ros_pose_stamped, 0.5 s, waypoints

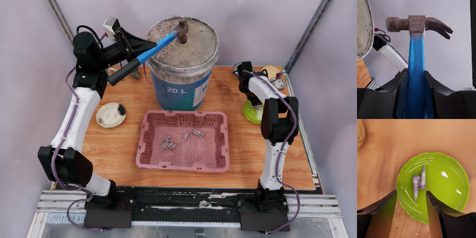R 467 -354 89, 25 -71 -66, -97 -18 -17, 45. L 370 105 490, 50 -86 10, -21 0 98, 25. Camera -175 5 968, 51 3 -86, 2 -100 -2
right_pose: {position: {x: 0.4668, y: -0.3542, z: 0.0894}, orientation: {x: 0.679, y: -0.607, z: 0.362, w: 0.200}}
right_gripper: {position: 0.0454}
left_pose: {position: {x: 0.3705, y: 0.1049, z: 0.4904}, orientation: {x: 0.661, y: 0.114, z: 0.256, w: 0.697}}
left_gripper: {position: 0.0246}

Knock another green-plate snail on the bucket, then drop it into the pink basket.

right_pose: {position: {x: 0.4581, y: -0.3627, z: 0.0856}, orientation: {x: 0.664, y: -0.615, z: 0.356, w: 0.232}}
right_gripper: {position: 0.0456}
left_pose: {position: {x: 0.3705, y: 0.1048, z: 0.4903}, orientation: {x: 0.661, y: 0.114, z: 0.256, w: 0.697}}
left_gripper: {position: 0.0000}
